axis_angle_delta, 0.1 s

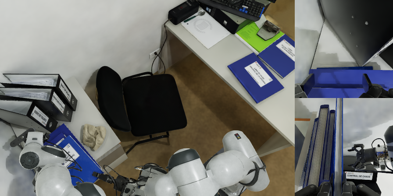R 381 259 82, 83 56 0, -1 1 100, 17. L 700 417 118, 53 6 -85, 10 -100 0, 89. Camera 137 105 1358, 31 -23 -92, -60 -80 0

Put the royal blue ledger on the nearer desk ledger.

right position: -1.5 -0.9 5.1; rotation: 0.46 -0.89 0.00 1.9; gripper: 0.0
left position: 0.0 0.0 0.0
